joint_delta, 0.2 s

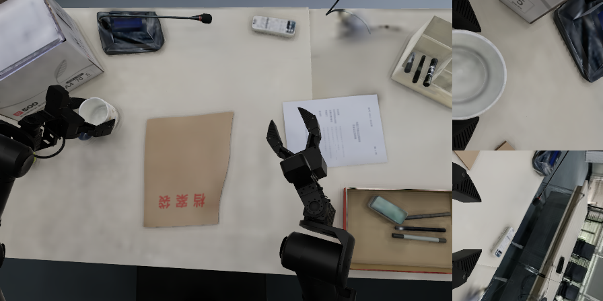R joints 7 -25 -17 -151 1 68 37, 490 -300 210, 87 22 -43, 37 -88 29, 67. L joints -39 49 -30 -100 42 71 -20, 561 252 36, 45 -31 -84, -57 -82 0, 108. Camera 295 -196 977, 15 6 -99, 1 -100 -6

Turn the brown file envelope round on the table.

R352316771513537612467469 L506515518475518519504500
